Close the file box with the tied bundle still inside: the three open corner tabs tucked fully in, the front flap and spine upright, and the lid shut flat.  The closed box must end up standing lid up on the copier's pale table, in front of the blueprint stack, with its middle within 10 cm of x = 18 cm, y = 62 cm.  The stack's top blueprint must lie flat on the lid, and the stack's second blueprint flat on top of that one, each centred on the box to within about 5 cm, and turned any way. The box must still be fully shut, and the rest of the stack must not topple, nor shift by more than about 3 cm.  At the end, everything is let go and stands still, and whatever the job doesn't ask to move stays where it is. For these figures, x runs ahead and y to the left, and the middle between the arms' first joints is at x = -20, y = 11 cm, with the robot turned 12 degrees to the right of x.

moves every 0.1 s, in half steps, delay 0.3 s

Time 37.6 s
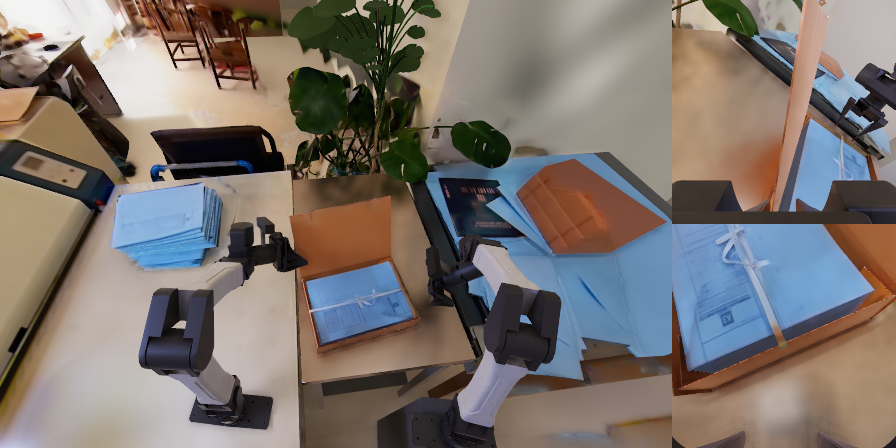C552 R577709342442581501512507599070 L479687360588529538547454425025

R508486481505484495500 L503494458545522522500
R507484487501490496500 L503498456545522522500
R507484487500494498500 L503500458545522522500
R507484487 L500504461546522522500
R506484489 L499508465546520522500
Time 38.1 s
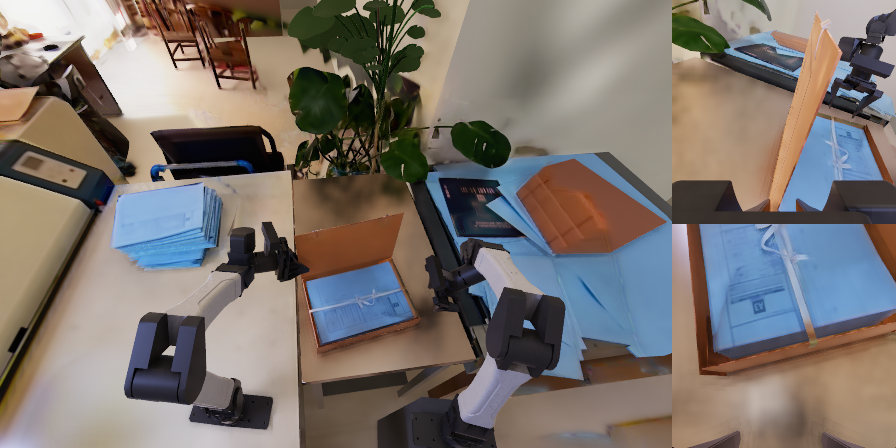C552 R577709340444582498498501600075 L481684353590529533539483410025

R506486491 L498512469546520522500
R503488495 L498514471546520522500
R502492498 L497514475546520522500
R502496502 L497516477548520522500
R501498504 L496516479548518522500
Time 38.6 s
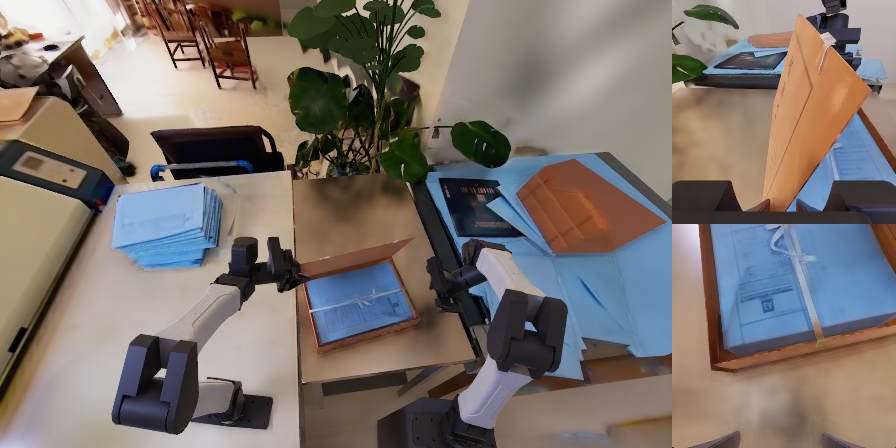C552 R578707338444583497497501600075 L483684346591530528526512404025

R501498506 L498518481551518521500
R501498506 L497518483551518521500
R501498506 L496516489553516521500
R501498506 L497512495555516520500
R501498506 L498508498557516520500
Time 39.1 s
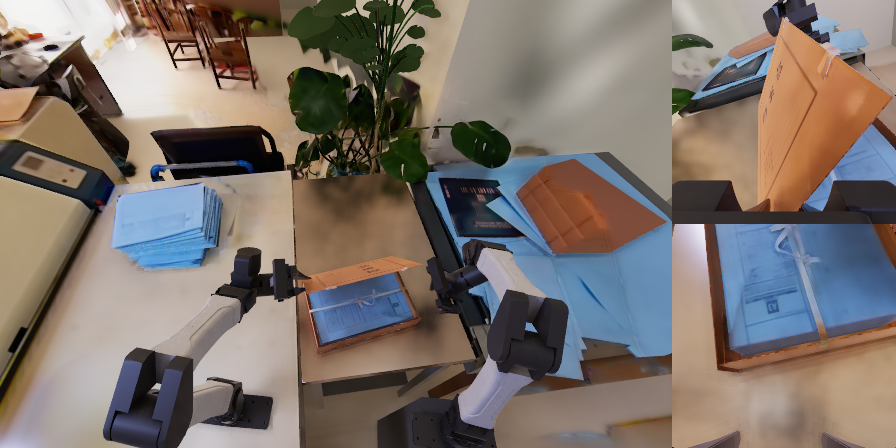C552 R578707337444583496496502600075 L484688341592531523510539408025

R501498506 L498510498559516519500
R501498504 L498510498561518519500
L498512498562518517500
L500510500562518517500
L500510502564518517500
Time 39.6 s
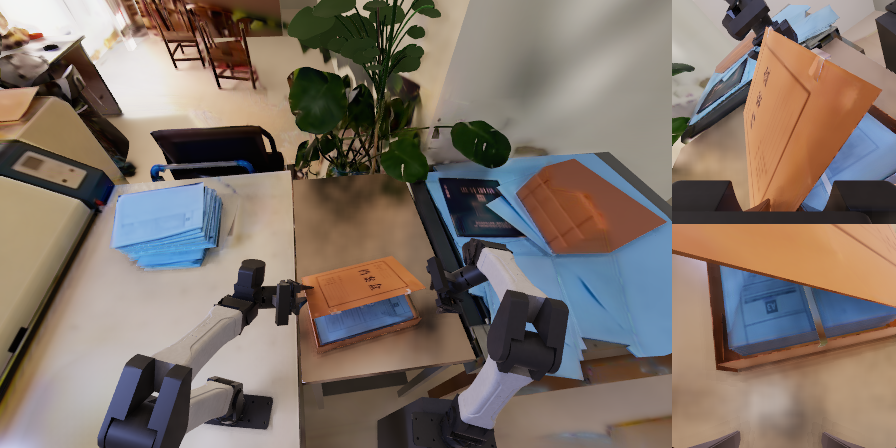C552 R578707338444583497496501600075 L485692336592534520494561421025

L499510504564518516500
L485502505552512513500
L468496506537506508500
R493502505500494500500 L456492505525502505500
R484502509500486500500 L447494499518500504500
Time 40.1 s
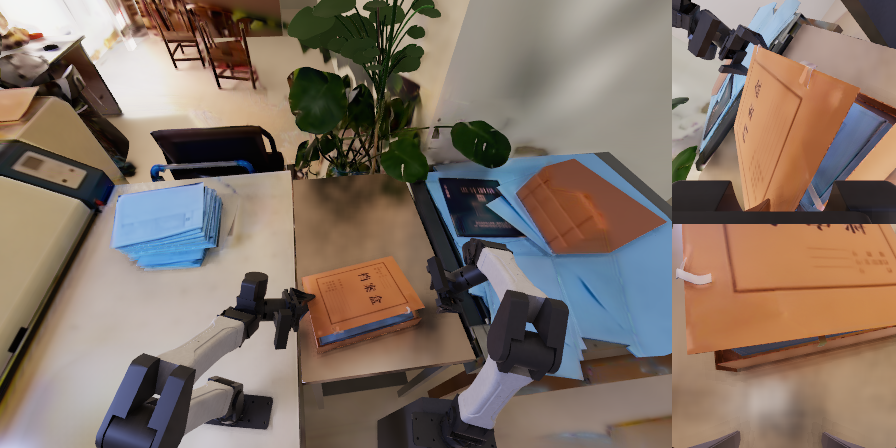C552 R578707338444583497496501600075 L486698333592536517480579442025

R468506516500480500500 L450482494496498499500
R452514514496476499500 L455468493478494495500
R443524507492474500500 L467450503469492493500
R449532500487476501500 L477442512469492491500
R460536496485480501500 L484452507471492494500
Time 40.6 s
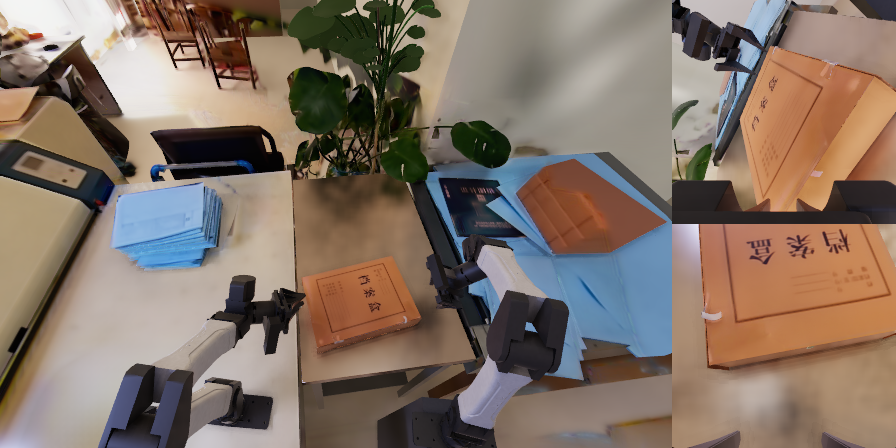C552 R576704342445584499491495599075 L477696334591536522481582445025

R475532491485486501500 L488476498473494494500
R480530488485488501500 L491488496472492496500
R484530487485490501500 L490490498472492496500
R484530487485488501500 L491484506474492497500
R484530487485488501500 L490482510478492495500
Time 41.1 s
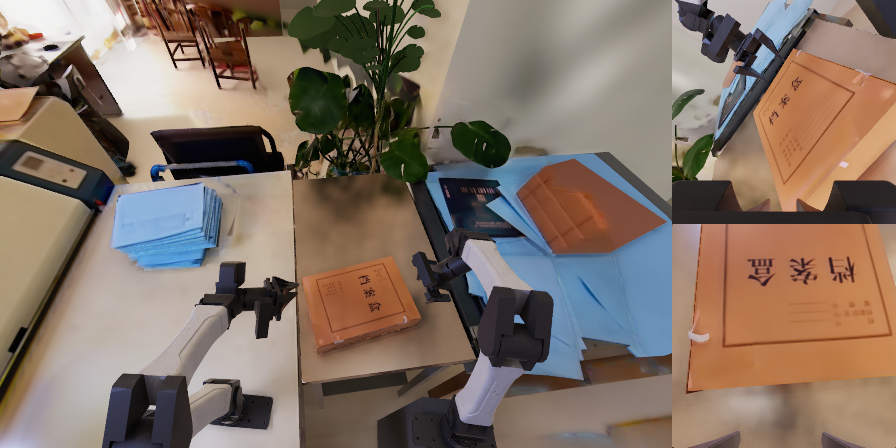C552 R569705345446584494481495598075 L475687337591535521486576436025

R483530484486488499500 L490484510478492495500
R485530485486488499500 L490486508478490495500
R485530485486488499500 L490486508478490497500
R487530485484490501500 L490488508484492499500
R489530483484492501500 L491494506488494499500
